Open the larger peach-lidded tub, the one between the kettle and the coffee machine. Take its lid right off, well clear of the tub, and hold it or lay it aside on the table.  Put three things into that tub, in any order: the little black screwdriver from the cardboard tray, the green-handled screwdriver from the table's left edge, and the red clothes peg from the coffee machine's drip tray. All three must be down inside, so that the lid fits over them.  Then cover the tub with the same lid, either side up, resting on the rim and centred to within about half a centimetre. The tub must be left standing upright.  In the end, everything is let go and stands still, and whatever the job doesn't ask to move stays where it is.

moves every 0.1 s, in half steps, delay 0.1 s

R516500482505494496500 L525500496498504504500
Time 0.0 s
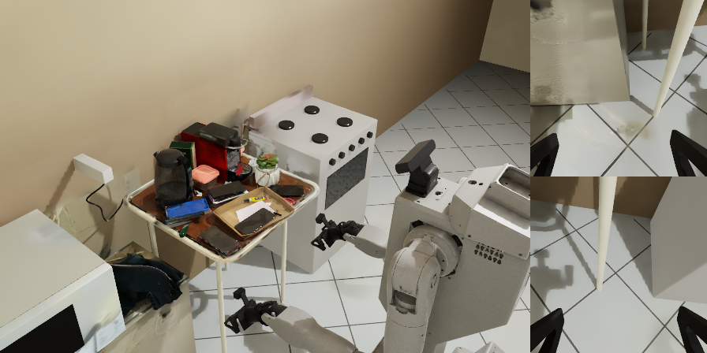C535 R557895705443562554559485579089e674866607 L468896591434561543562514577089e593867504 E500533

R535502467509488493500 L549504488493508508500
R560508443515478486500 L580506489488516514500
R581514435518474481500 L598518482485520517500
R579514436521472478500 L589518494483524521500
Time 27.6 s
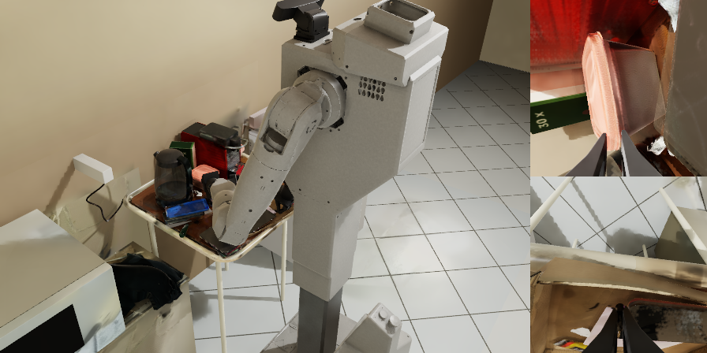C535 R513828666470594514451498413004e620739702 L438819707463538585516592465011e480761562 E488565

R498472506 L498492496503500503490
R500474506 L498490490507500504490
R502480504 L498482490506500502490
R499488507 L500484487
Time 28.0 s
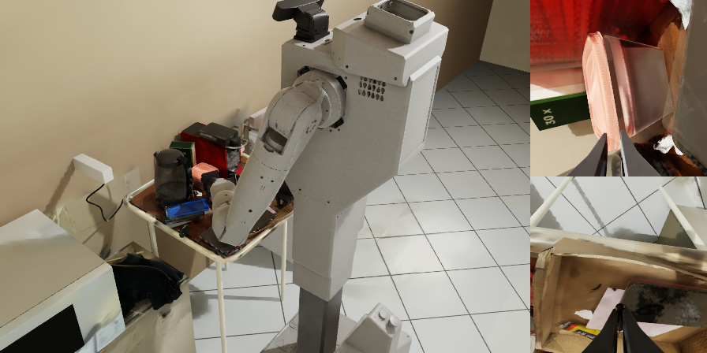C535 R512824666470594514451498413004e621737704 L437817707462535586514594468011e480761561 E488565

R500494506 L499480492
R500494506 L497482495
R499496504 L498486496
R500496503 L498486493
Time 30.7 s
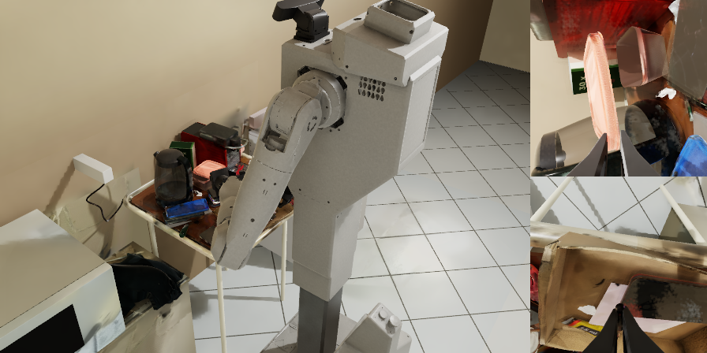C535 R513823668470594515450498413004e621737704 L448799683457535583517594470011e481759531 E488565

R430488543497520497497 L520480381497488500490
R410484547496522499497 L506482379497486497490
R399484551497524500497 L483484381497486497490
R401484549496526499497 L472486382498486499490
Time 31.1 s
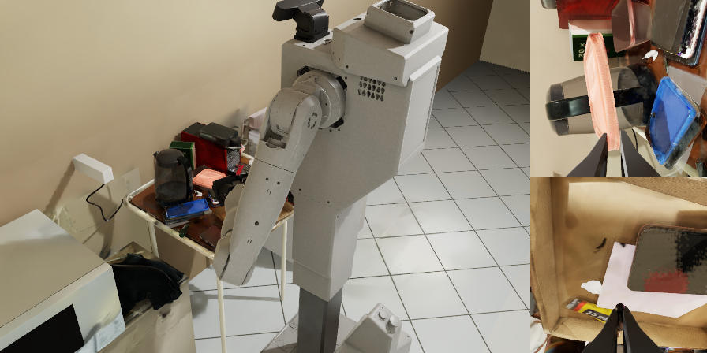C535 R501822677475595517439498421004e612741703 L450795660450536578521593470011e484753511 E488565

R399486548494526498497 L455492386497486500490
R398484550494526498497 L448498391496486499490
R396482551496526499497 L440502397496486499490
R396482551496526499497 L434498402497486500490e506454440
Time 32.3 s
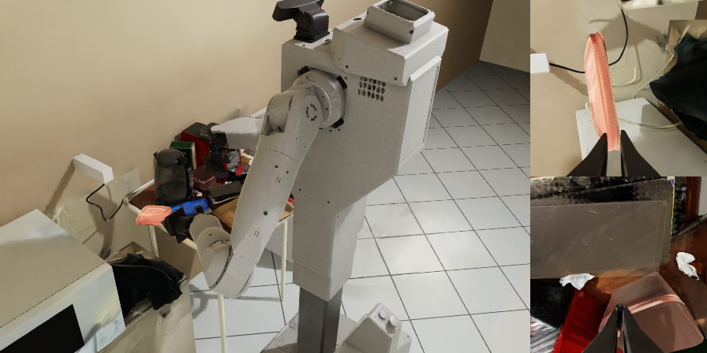C535 R446816711493598518405500467004e557749694 L410792602429539558531592476010e482726477 E488565

R438486524497514500497 L466504445498494499490
R458488512497508500497 L482504466497496500490
R475492505 L493502484
R488500505498504499497 L493500489
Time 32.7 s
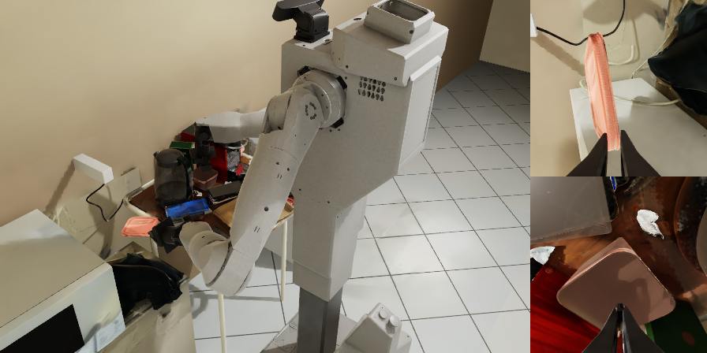C535 R434813717495598517403499476004e544745692 L403793591426540554533591476010e482721473 E488565

R490498502 L495498490501498498490
R492498501 L495496493
R490494497 L498498496
R491492495
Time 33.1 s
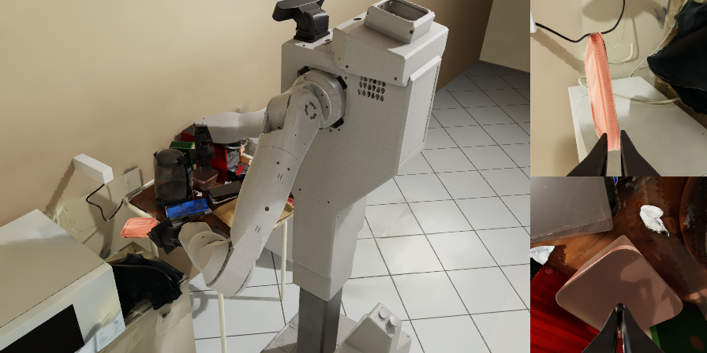C535 R434814718497599517402500478004e542744691 L402793590426541554533591477010e482720473 E488565

R495496496
R497498495
R495498496
R497496497
R498496499
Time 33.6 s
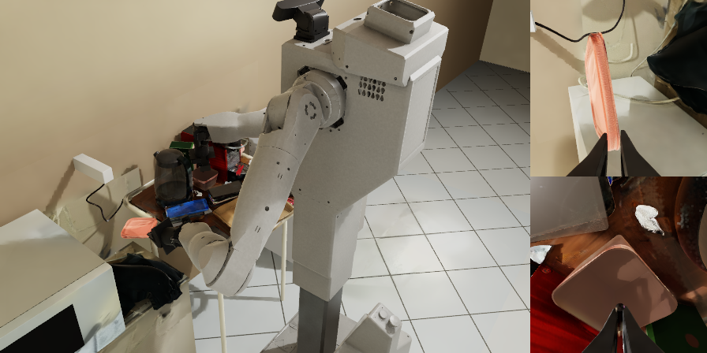C535 R434814718496599516402500478004e541744691 L402793590426541553533591477010e482720473 E488565

R500496500
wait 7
R502510507
R503524515
R506540515
R505546510
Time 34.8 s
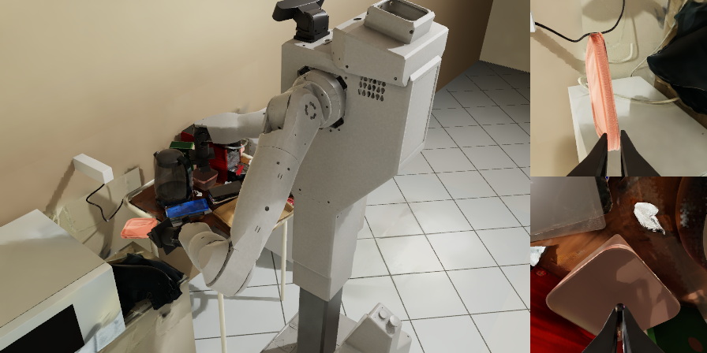C535 R434818720495599516402499479004e540744690 L402793590426541554533591477010e482720473 E488565

R501550498
R498550496
R498538499
R500526500
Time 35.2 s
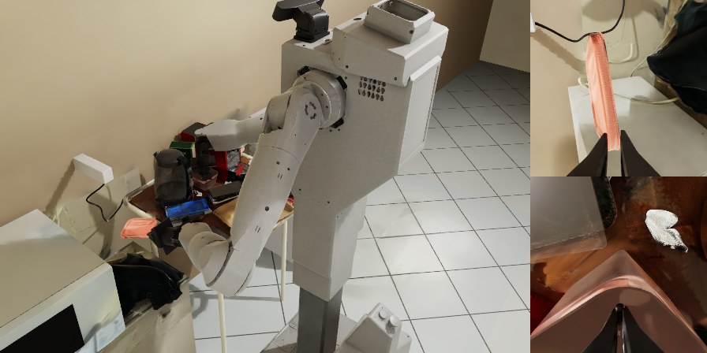C535 R434828720496599516402499479004e538744688 L402793590426541554533591477010e482720473 E488565

R499512502
R497506500
R497500500501500498515
R500498500501500498515
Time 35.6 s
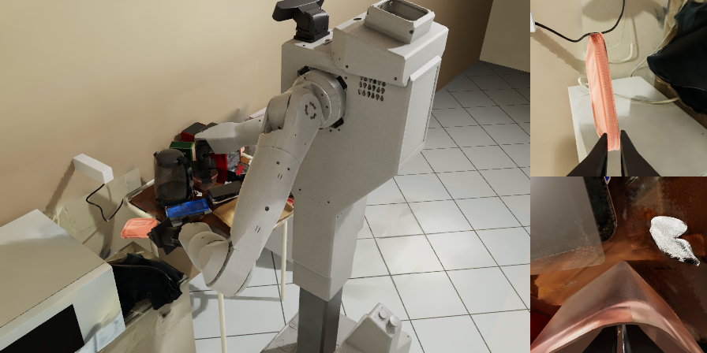C535 R434831720496599516402499479005e537744687 L402793590426541554533591477010e482720473 E488565

R497496500502500501512
hold
hold
hold
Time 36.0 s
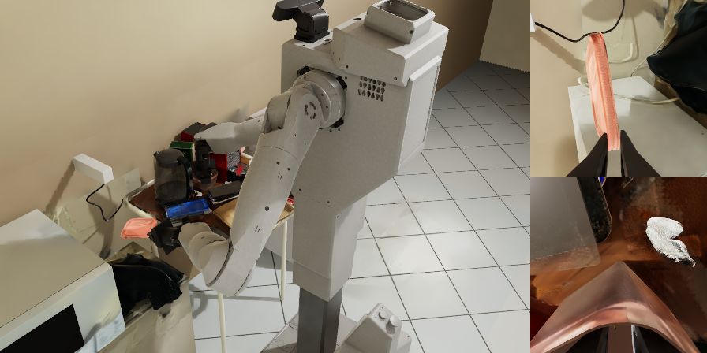C535 R434831720496599516402499479018e536744687 L402793590426541554533591477010e482720473 E488565

hold
hold
hold
hold
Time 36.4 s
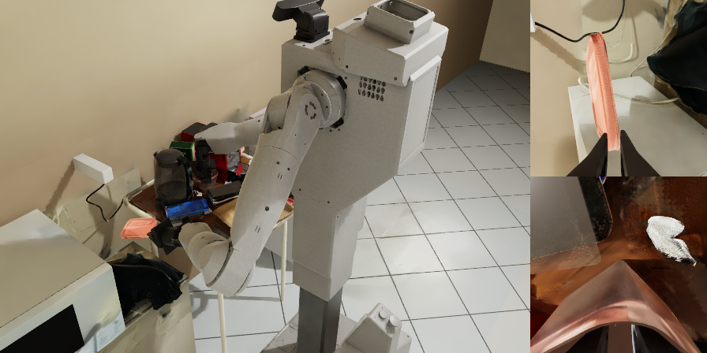C535 R434831720496599516402499479018e537744687 L402793590426541554533591477010e482720473 E488565

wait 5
R500472500
R501448498
R500422500
R505412507
R518420507507504501500
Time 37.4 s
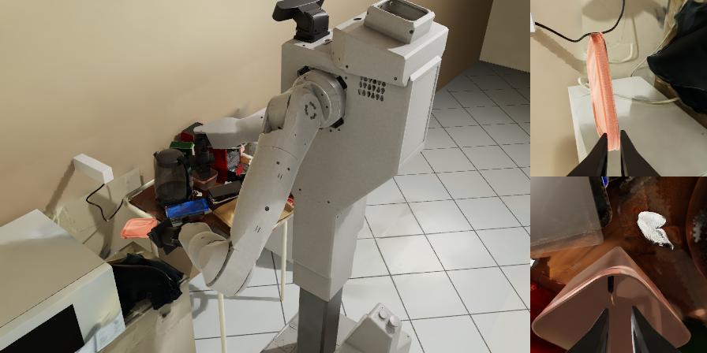C535 R433820719496599517403500478018e540744689 L402793590426541554533591477010e482720473 E488565

R529434503512506502500
R552462497520508501507
R570482494526510501507
R587500493531512500509
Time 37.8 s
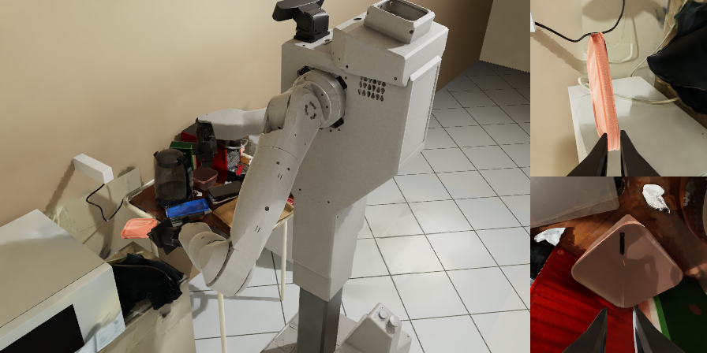C535 R438807720494596528402499483022e549746694 L402793590426541554533591477010e482720473 E488565

R593508492533514502506
R595510494533514502509
R595508494533514502506e578506513
R585504496530514502508e566502512
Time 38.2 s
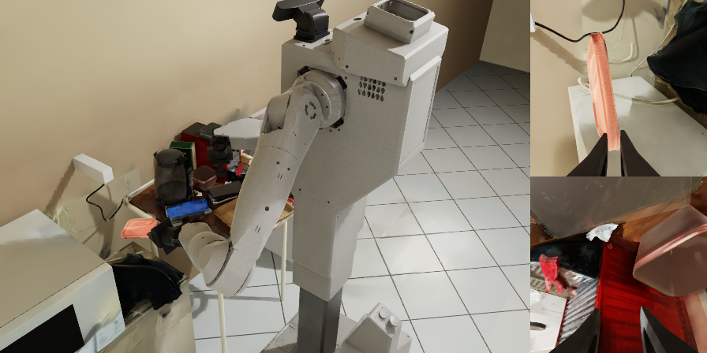C535 R455808718497586550400501493033e564750694 L402793590426541554533591477010e482720473 E488565

R577502499527512502505
R550498503519510503505
R533500499510504501500
R516498500506502500500
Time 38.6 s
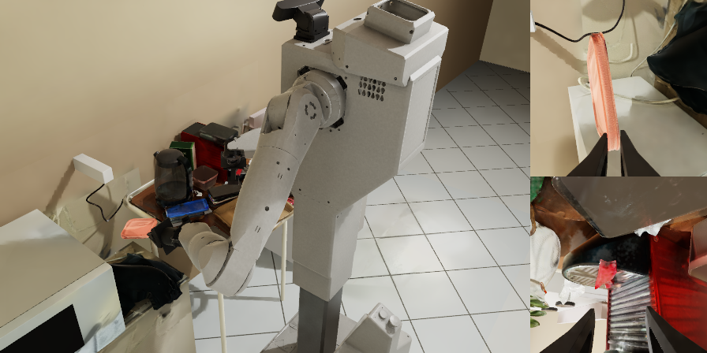C535 R468809717500577564400501500040e574751696 L402793590426541554533591477010e482720473 E488565

R510494501
R507496501503502500500
R507496501
R504496501
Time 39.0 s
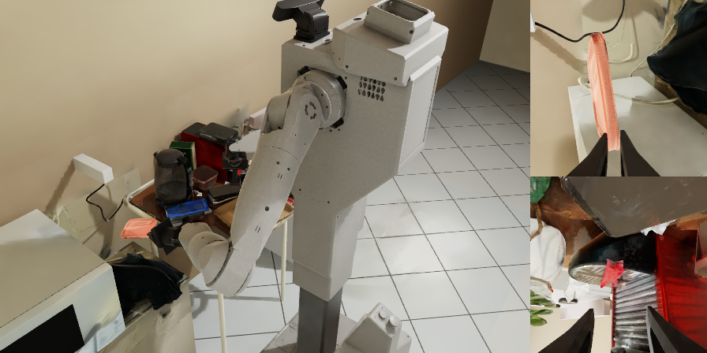C535 R469809717500575566400500500041e575751696 L402793590426541554533591477010e482720473 E488565

R503496503
R504498501
R503498503
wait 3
R504514517
R508528531
R509524526
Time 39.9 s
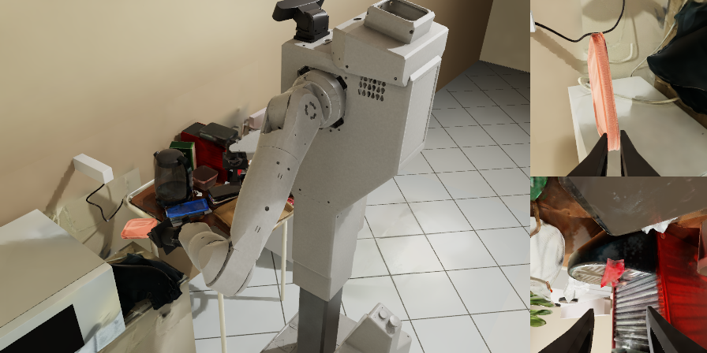C535 R470811720500575567400500500041e575751696 L402793590426541554533591477010e482720473 E488565

R509522523500500500500
R500520521
R502518523
R504516517
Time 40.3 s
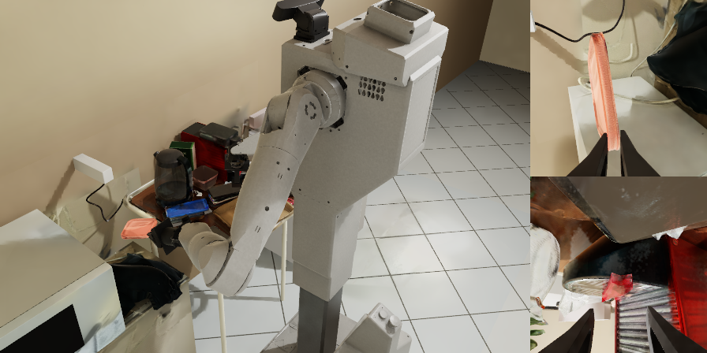C535 R471815724500574567400500500041e576751696 L402793590426541554533591477010e482720473 E488565

R501510511
R501508508
R501508508
R498508509
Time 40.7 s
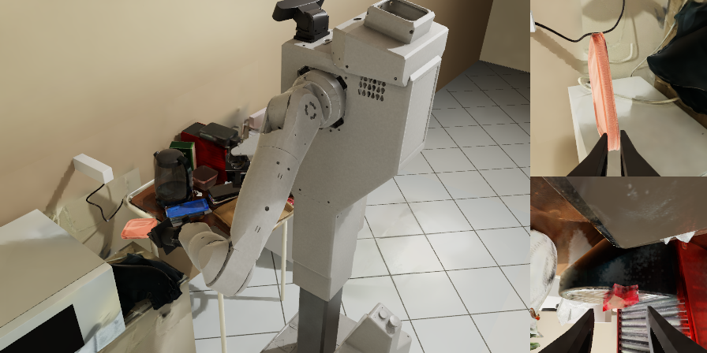C535 R472817726500574567400500500041e576751696 L402793590426541554533591477010e482720473 E488565

R498510509
R498506506
R496502505
R496500502
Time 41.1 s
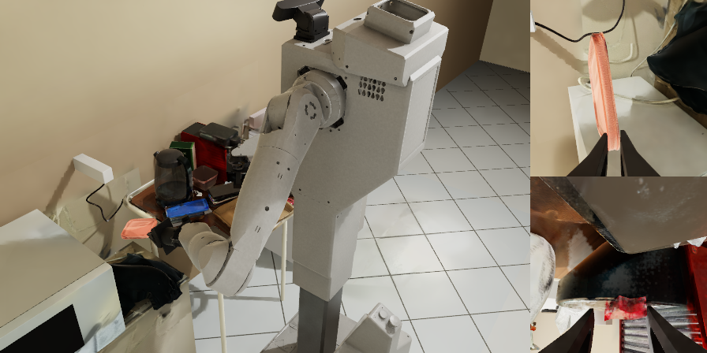C535 R472820728501574567400500501041e576751696 L402793590426541554533591477010e482720473 E488565

R496500502500498500460
R496498499500498500460
R498498499498500499475
R498496499498500499481
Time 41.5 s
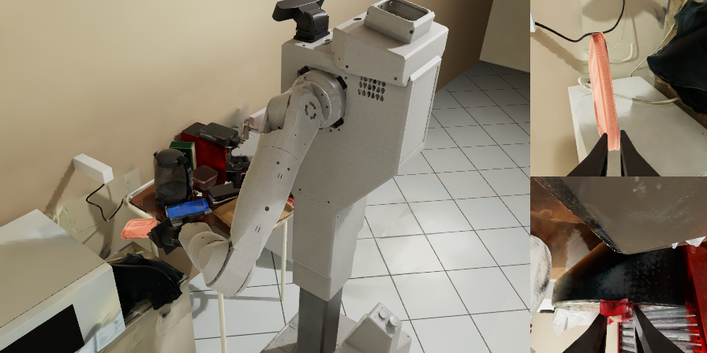C535 R472820729500574567400500500020e576751696 L402793590426541554533591477010e482720473 E488565

R498498499499500502481
R498498496499500502481
R500498497
R498496499
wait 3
R500476494
R499456489
R496440473
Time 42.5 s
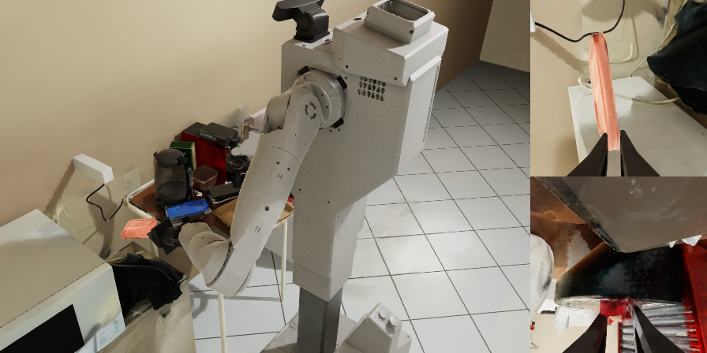C535 R472818727500575566400499500020e576751696 L402793590426541554533591477010e482720473 E488565

R499438465
R484448457496494499490
R469458453490492499490
R448474450483488499490
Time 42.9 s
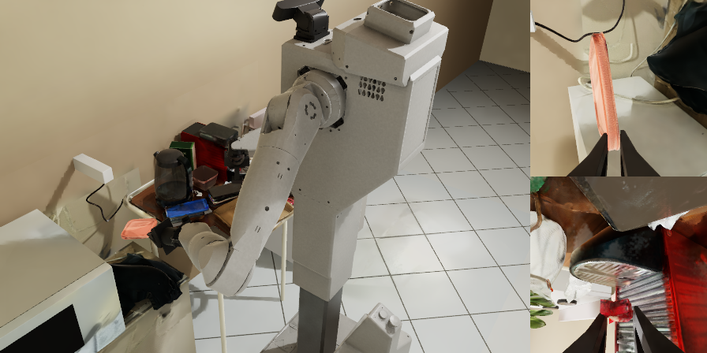C535 R470808719500577563400501498020e575750697 L402793590426541554533591477010e482720473 E488565

R427486444477484499490
R414492459476484501490
R412496477477486499490
R410502510480488499490
